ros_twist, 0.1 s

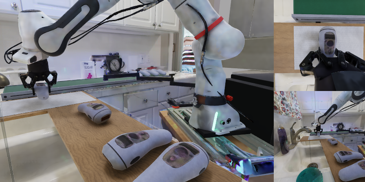R 716 -205 65, 13 -32 -94, -90 -44 3, 60. Camera 400 591 237, -16 -96 -22, -99 17 0

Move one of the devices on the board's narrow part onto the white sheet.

twist: {linear: {x: 0.004, y: -0.007, z: -0.026}, angular: {x: 0.00, y: 0.00, z: 0.00}}
gripper: {position: 0.020}
